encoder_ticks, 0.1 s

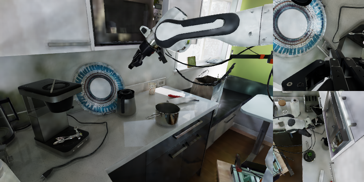R joints -36 -7 22 -105 18 142 -56, 678 -137 412, 70 -3 -71, -36 85 -39, 6. Camera 323 539 561, 40 -84 -36, -90 -43 0
1637,1969,2294,857,2249,3660,1416,6

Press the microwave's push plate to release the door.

1619,1986,2245,960,2320,3547,1402,1
